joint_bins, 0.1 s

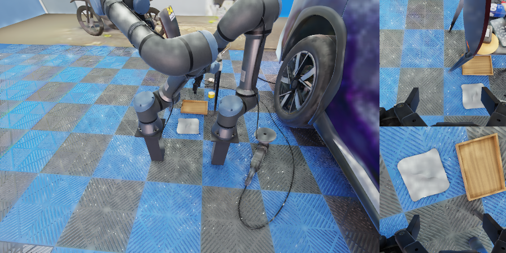R joints -46 -98 -135 -32 89 -32, 400 -43 352, 9 5 -100, 96 -27 7, 88. L joints -45 -53 -111 -85 70 39, 375 286 746, 49 -1 -87, 1 -100 2, 87. Camera -652 -67 1054, 68 5 -73, 8 -100 0

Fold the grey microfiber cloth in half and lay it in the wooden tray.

134 119 123 138 129 117 255 128 128 128 128 128 128 254
